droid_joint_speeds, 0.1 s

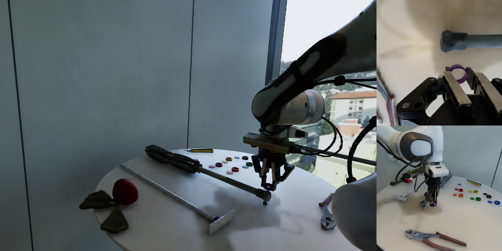R joints -33 -32 5 -158 2 129 57, 320 -169 47, 3 -1 -100, 100 3 3, 32. Camera 18 470 347, 74 -66 -16, -66 -75 4

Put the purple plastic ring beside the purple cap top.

[-0.02, 0.74, 0.08, 0.73, -0.05, 0.04, 0.42, 1.00]
